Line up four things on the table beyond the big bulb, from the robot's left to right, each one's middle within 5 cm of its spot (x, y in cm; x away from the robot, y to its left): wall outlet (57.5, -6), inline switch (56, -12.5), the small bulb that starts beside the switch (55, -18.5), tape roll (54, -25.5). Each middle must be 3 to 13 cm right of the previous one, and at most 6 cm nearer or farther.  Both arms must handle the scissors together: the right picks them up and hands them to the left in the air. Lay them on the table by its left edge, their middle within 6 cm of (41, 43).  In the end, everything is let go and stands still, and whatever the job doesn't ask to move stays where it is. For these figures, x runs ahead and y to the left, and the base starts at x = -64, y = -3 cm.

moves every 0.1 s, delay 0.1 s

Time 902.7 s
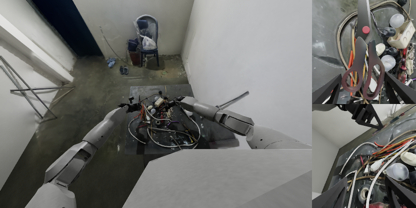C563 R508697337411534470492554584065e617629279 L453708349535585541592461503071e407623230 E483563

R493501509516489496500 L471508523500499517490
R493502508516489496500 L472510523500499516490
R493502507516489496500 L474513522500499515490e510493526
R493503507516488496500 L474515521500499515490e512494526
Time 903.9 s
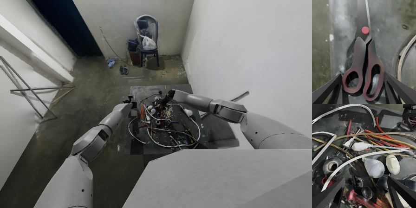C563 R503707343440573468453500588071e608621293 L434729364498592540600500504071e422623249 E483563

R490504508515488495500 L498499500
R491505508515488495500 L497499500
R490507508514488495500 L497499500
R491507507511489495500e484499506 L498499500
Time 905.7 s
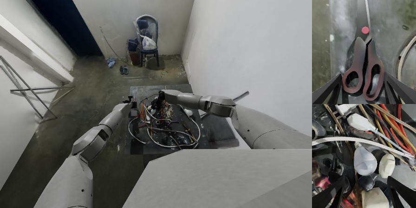C563 R498716348464591481425484564071e596620300 L434729364498591540600500504071e422623250 E483563

hold
hold
R498501499 L500499500500500500521
R497504497 L500498500500500500521
R497504497 L500498500500500500519
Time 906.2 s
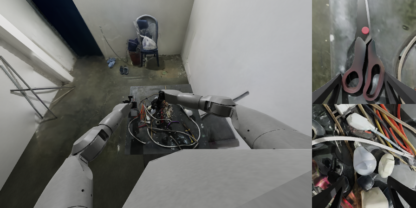C563 R498717349464591481425484564071e595620300 L433729364498592540600500504086e422623250 E483563

R497505496 L501498501
R497506496 L502498501
R498506496 L503498501
R497506495 L502495499
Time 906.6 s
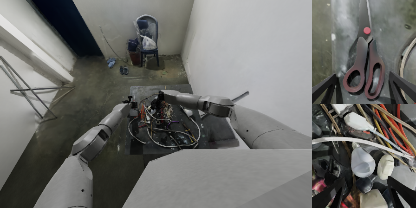C563 R496718349464591482425483564071e594620300 L433729364498592540600500504089e422622249 E483563

R498507494 L501493498
R498507494 L501493497
R498508494 L499494496
R498508495 L499494496
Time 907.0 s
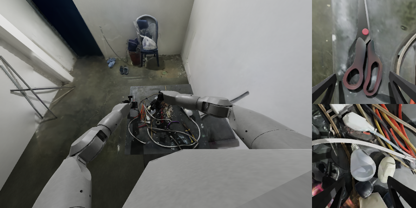C563 R495720348464591482425483564071e592621300 L433727363498591541600501504089e420622248 E483563

R498507495 L499494496
R497507495 L499493497
R497508495 L500493496
R498507495 L500494496
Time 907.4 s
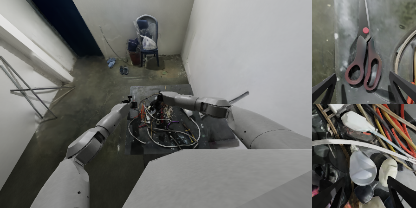C563 R494723348464591482425483564071e590622299 L433724362498591540600500504089e418622246 E483563

R498507494 L500494496
R498508495 L499493496
R498508495 L500493497
R497508495 L499493497
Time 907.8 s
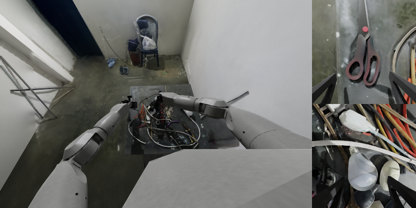C563 R493726347464591482425483564071e588623298 L433722361498591540600500504089e415621245 E483563

R497508495 L500493496
R498507496 L500494496
R499504495499499500495 L499497497
R500502496500499500495 L499499498
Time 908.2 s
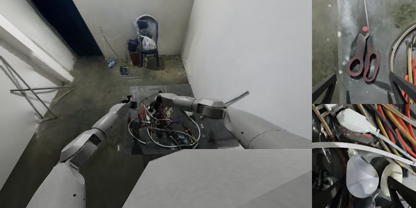C563 R492727346464591482425483564070e586624298 L433720360498591540600500504089e414621244 E483563

R500501497500499500492
R501501497499500500492
R501501497499500500492
R501500497500500500492
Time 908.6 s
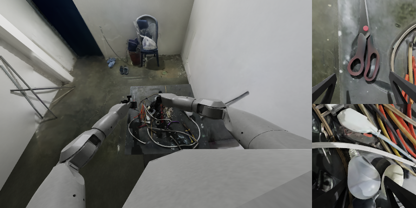C563 R492728346464592482425483563057e586624298 L433720360498591540600500504089e414621243 E483563

R500500498500500500492
R500499499500500500492
R500499499500500500492
R500499500500500500495
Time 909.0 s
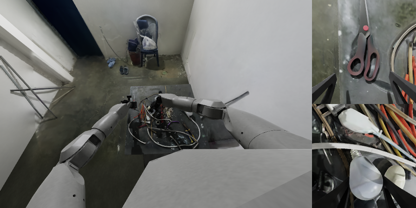C563 R493728346464591481424483563052e586624298 L433720360498592540600500504089e414621243 E483563

R500499500500500500495
R500499500500500500506
hold
hold
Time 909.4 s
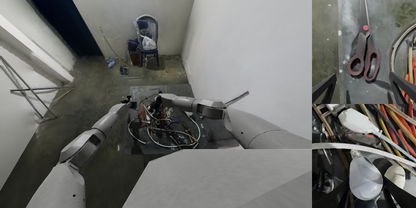C563 R493728346464591481424483563052e586624298 L433720360498592540600500504089e414621243 E483563

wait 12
L500498501
hold
hold
hold
hold
hold
hold
hold
hold
R501499500500498500500 L499497497
R502498500500495500500 L498495494
R504497500500490500500 L495490488501500500500
R505497501500486499500 L491488481502500501500
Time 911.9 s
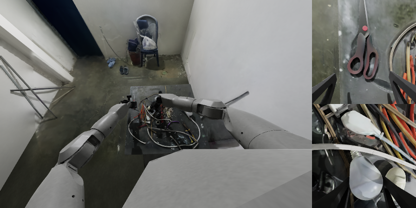C563 R493728344464591478419482556052e585623299 L433717358498591541600500504089e410620239 E483563

R508494502500484498500 L487486475
R509491503501484498500 L485485472502499501500
R509480507501490499500 L486484472
R509471510502496500500 L487484472502500501500
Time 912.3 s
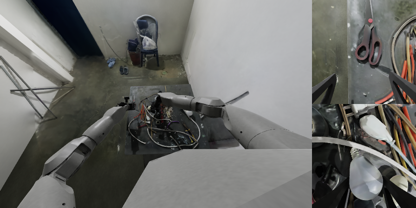C563 R495725343471591472410483540052e588620301 L429711348497590544600501505089e401618229 E483563

R512465512504506502500 L488484472503500501500
R514463513506514503500 L487482472
R517467511505518503500 L487483472502500501500
R520475507504519503500 L486483473
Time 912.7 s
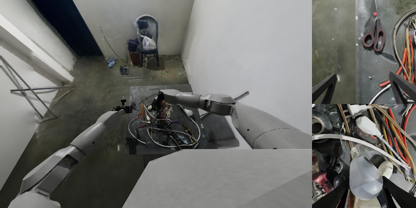C563 R499710350462591486421476556052e601617301 L425704339497588547600501505089e394614220 E483563

R522483506503520502500 L491490483
R524489505501520501500e532501483 L495496492
R527493508500520501500e528503482 L498499499
R527497508499520501500 L502499500
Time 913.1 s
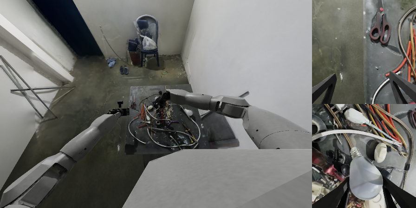C563 R506707352458591497437473573052e612617296 L421703335495588547600502505089e391612216 E483563

R530499509499520501500 L502499500
R530500511499521501500 L502499500
R530500511499521500500 L502499500
R530502511498520500500
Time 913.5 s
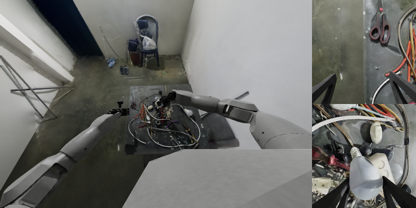C563 R518707357458590510465474590052e621618290 L422703335496588547600502505089e391612216 E483563

R528501510498519501500
R529501511499520501500
R530501510499521500500
R529501509498520500500
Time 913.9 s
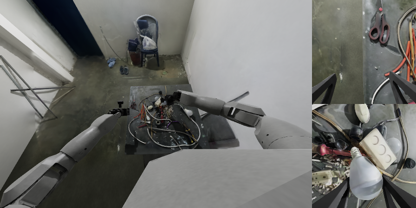C563 R528707362461590520490474596052e626619285 L422703335496588547600502505089e391612216 E483563

R528501509498520501500
R528501510499520501500
R528502509499520500500
R528502508498520500500
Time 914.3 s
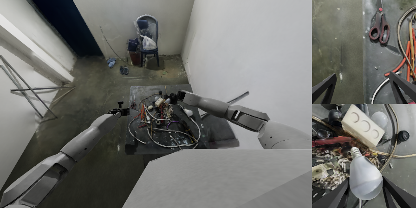C563 R539707367467590529518476595052e629621279 L422703335496588547600502505089e391612216 E483563

R527501508498520501500
R526501509498520501500e499511482
R526502508498519501500e496512482
R523505506498519502500
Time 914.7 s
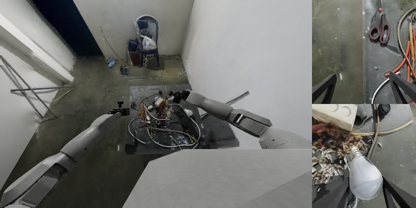C563 R551705373475589537545477586052e630624273 L422703335496588547600502505089e391612215 E483563

R524505506498520501500
R526506506497520501500
R523505505497520501500
R524502509498520501500
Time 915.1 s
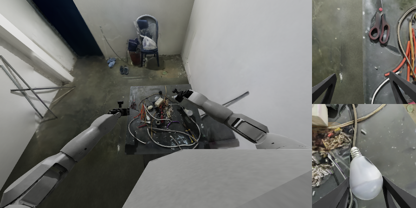C563 R562707377485590541568479570052e626629267 L422703335496588547600502505089e391612215 E483563

R523502510498520502500
R523504508498520502500
R523505507498520501500e484509495
R521506507498520502500e489504501
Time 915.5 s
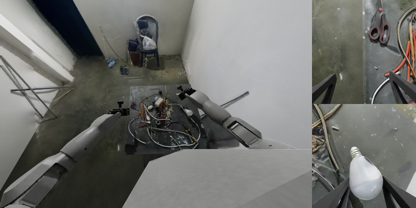C563 R574708382497591542588482544052e620635264 L422703335496588547600502505089e391612215 E483563

R521505509498520502500
R524505512499520501500
R521507515500520501500
R516514512499520502500e475506509
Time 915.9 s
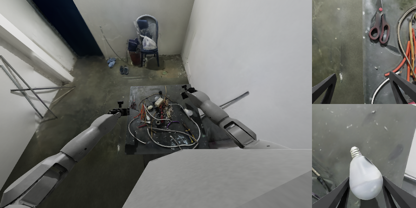C563 R586711386509591540597483517052e614637264 L422703335496588547600502505089e391612215 E483563

R510522508499517502500e478503511
R507520508500513501500
R509515508500511500500
R501507506500507501500
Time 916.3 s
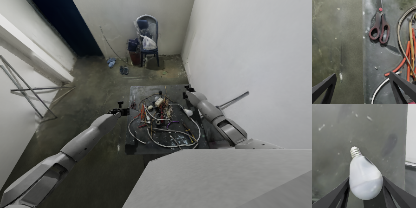C563 R590721387516592536599483500052e607639267 L422703335496588547600502505089e391612215 E483563

R498505506501503501500e501494510
R498506506501502501500e505492510
R504504507501502500500
R509502507501503499500
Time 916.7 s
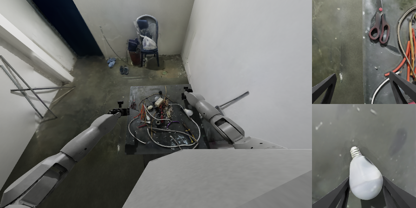C563 R588725387515592535599485498052e606638269 L422703335496588547600502505089e391612215 E483563

R503502506
R501502506501501500500
R500502506e504493509
R499503505501502500500e504493509
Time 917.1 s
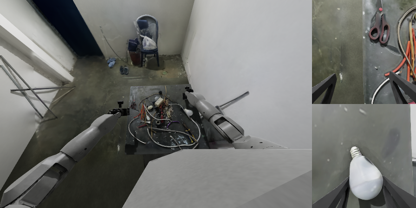C563 R591726389518591536598483494053e605638271 L422703335496588547600502505089e391612215 E483563

R498501504
R500500502
hold
hold
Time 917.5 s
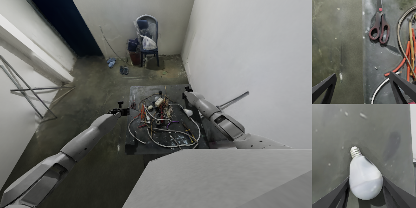C563 R591726390518591537598483494052e606636272 L422703335496588547600502505089e391612215 E483563

R500499501500500501522
R500499501500500501522
R500498501500500500515
R498497502
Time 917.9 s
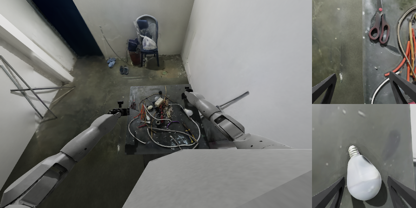C563 R591727390518591536598483493073e606636272 L422703335496588547600502505089e391612215 E483563

R498497501
R499498500
hold
R499494500
R499489499
R496480496500498500500
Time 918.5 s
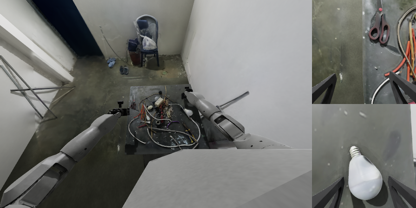C563 R589725390517591537599484494073e607636272 L422703335496588547600502505089e391612215 E483563

R497475493499497499500
R492472491499492499500e527491495
R487471492499488499500e533485500
R484473493499484498500
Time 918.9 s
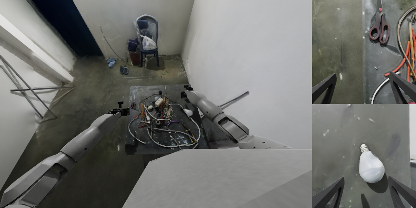C563 R583715386512592537599485507073e614634270 L422703335496588547600502505089e391612215 E483563

R480477494498482498500
R473484493498480498500
R469489492498480498500e522476519
R469490495499481499500e519474524
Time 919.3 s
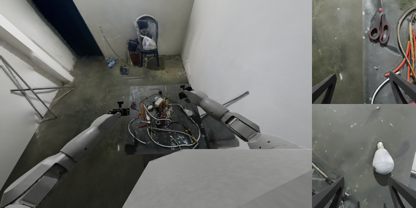C563 R573712381506593535594483531073e622629273 L422703335496588547600502505089e391612215 E483563

R470487500499481500500
R476485505501482499500
R472488502500481499500
R468491497499481499496e502478526
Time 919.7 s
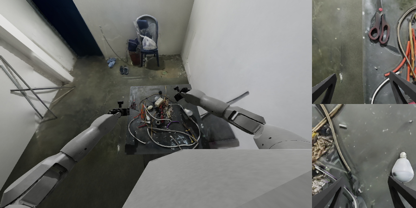C563 R560710379495594533582485555073e625622281 L422703335496588547600502505089e391612215 E483563

R468494495499481499500e500478527
R465490498499480500500
R465486503501481499500
R467488503501482499500
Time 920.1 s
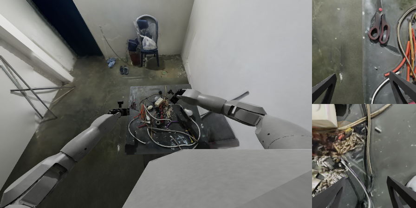C563 R546711373488596526561486578069e624615291 L422703335496588547600502505089e391612216 E483563

R465491498500481500500e488482526
R462493496499481500500e486481527
R462492496498480500500
R462489502500481500500
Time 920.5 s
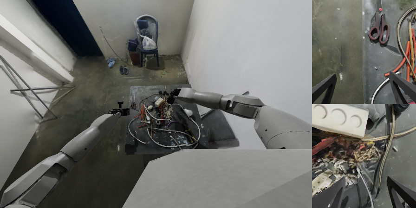C563 R532711368482597518536489593069e619610299 L422703335496588547600502505089e391612216 E483563

R463490501500481500500
R463492499500481500495
R462492497499481500495
R462494495499481500500
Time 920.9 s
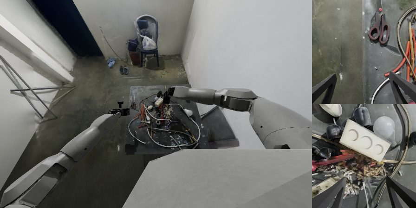C563 R520710366478597512514491599064e611606306 L422703335496588547600502505089e391612216 E483563

R462495495499481500500
R462495496499481500500
R462497496499481500500
R463501495499480500500e466505505
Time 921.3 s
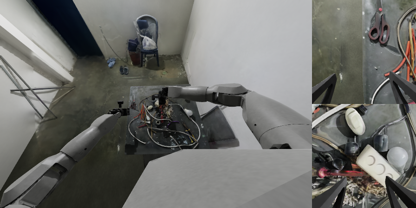C563 R505710363477597502482494598064e598605311 L422703335496588547600502505089e391612216 E483563

R463504494499480499500e464510501
R467511491498483500500
R473514488498485499500
R480511491499488499500
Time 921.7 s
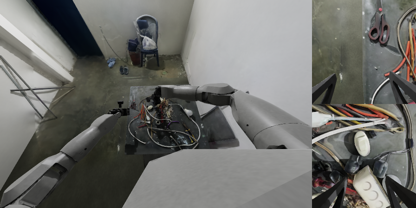C563 R494715359478597494460496592064e587608312 L422703335496588547600502505089e391612215 E483563

R487503497499494500500e486510493
R490501501500495500500e489511492
R494506500500495500500
R497512494499495498500
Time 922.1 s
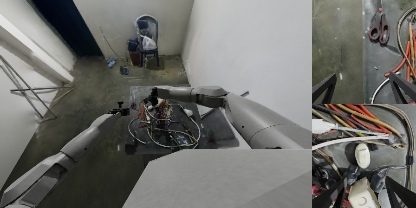C563 R490714361478597493454495589064e581610311 L422703335496588547600502505089e391612216 E483563

R493509493499495499500
R491505495499495500500
R493504497499496500500e490507494
R496504499500497499500e491508493
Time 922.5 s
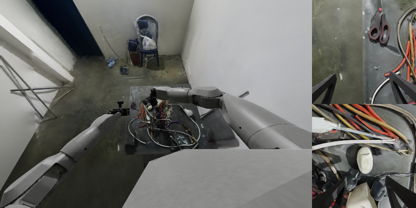C563 R488717359480597491448497585064e577611310 L422703335496588547600502505089e391612216 E483563

R496507495499497500500
R498505495
R499502497
hold
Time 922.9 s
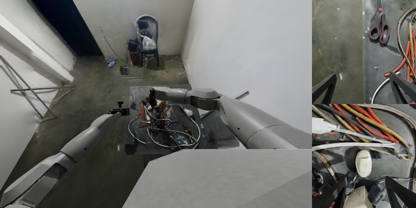C563 R486718359479597490446497584064e575613309 L422703335496588547600502505089e391612216 E483563

R502500499
hold
hold
R501503498500499499495
R500505498500499499495
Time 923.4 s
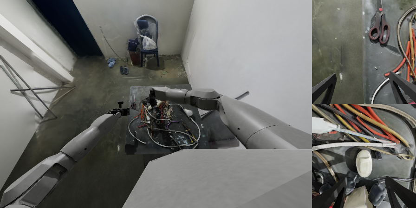C563 R486719359479597490446497584062e574613309 L422703335496588547600502505089e391612216 E483563

R499505498
R497504497500499500496
R497505497
R498505498
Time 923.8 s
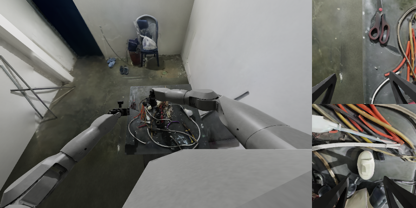C563 R486721357481597489445498583055e573614308 L422703335496588547600502505089e391612216 E483563

R498506498501499500500
R498506499
R497505500e495506494
R496505500e494506493
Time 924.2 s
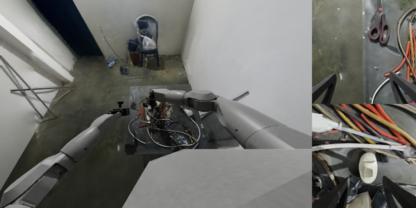C563 R486724357482598490443498582055e571615307 L422703335496588547600502505089e391612216 E483563

R497507497
R498505498
R497505499
R497506499
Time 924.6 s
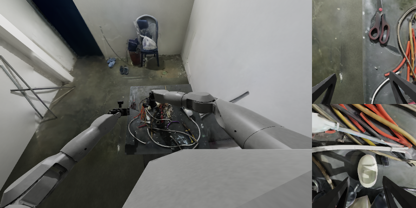C563 R486726357481598489444498583055e569617305 L422703335496588547600502505089e391612216 E483563

R497505499
R496505499
R496506500
R497505501
